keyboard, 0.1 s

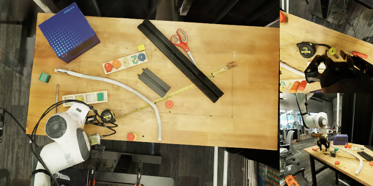R -256 992 -65, -1 100 -2, -97 -1 -24, 54. Camera 1023, 0 100 7, 100 0 0

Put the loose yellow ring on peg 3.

> f3
